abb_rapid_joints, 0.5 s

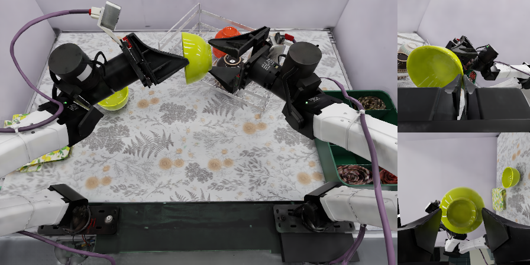R joints 27 68 36 32 -20 93, 298 -46 299, 68 73 0, -2 2 -100, 73. L joints -32 63 38 38 29 -46, 247 26 338, 47 -86 20, -74 -26 62, 4. Camera -136 -8 706, 50 0 -87, 0 -100 0
T_ROB_R: MoveAbsJ [27.2,67.8,36.3,32.1,-19.7,92.8], vmax, fine, tool0;
T_ROB_R: g_MoveTo 73.4;
T_ROB_L: MoveAbsJ [-32.2,62.6,37.6,38.3,28.8,-46.0], vmax, fine, tool0;
T_ROB_L: g_MoveTo 4.0;

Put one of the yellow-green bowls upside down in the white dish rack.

T_ROB_R: MoveAbsJ [27.6,67.7,36.8,30.9,-18.5,92.5], vmax, fine, tool0;
T_ROB_R: g_MoveTo 65.7;
T_ROB_L: MoveAbsJ [-32.2,62.6,37.6,38.0,28.8,-46.0], vmax, fine, tool0;
T_ROB_L: g_MoveTo 0.0;
